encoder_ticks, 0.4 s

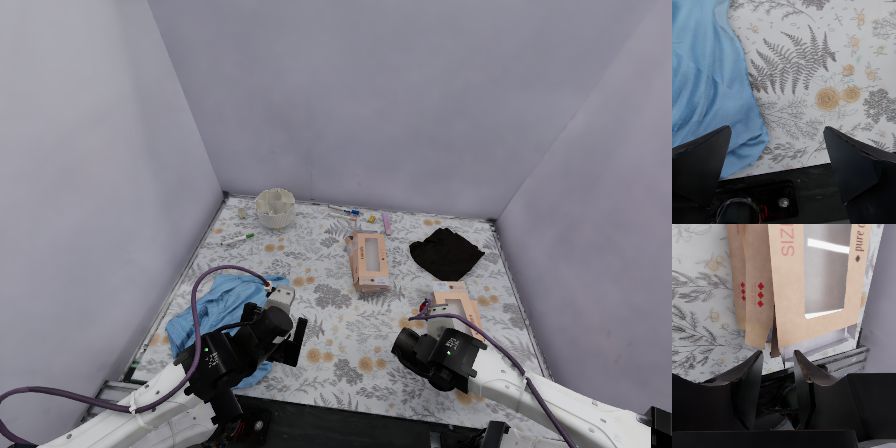R joints 58 76 53 -75 38 50, 154 -219 115, 48 -42 -77, 4 -87 49, 29. L joints -45 44 41 -52 -22 -28, 166 205 132, 64 -11 -76, -17 -99 0, 89. Camera -42 64 805, 66 4 -75, 10 -99 3
2702,2908,2656,1198,2483,2618,29,1533,2550,2516,1452,1799,1729,89

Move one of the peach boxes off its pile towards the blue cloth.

2698,2902,2655,1209,2452,2584,0,1533,2550,2516,1452,1799,1729,88
